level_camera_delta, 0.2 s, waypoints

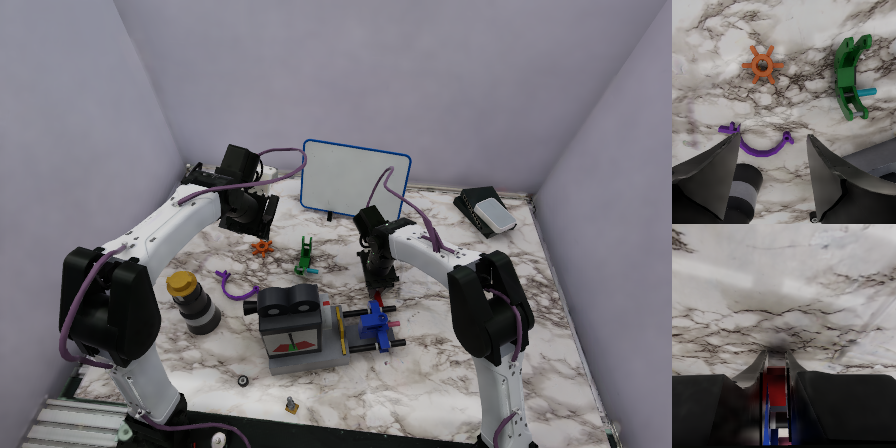R 123 790 427, -4 98 19, 98 0 18, 15. L -173 656 507, 14 86 48, 96 0 -29, 60. Camera 810, 2 78 63, 100 -3 0

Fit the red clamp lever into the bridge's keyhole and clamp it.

R500500500500500500513 L500500500500500500501
